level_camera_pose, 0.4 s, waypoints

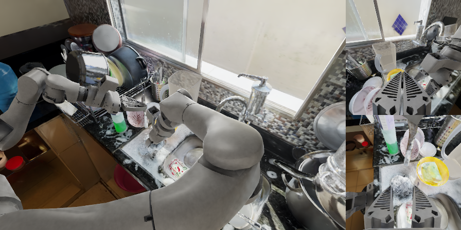R -84 716 541, -27 90 33, 77 0 63, 72. L -127 567 614, 81 51 27, 33 -2 -94, 2. Camera 930, 0 71 71, 100 0 0
R479679385473590533577500563072 L468642404581551527533498406002

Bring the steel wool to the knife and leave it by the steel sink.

R477693388483596520577500564069 L468634417575553540547500412000
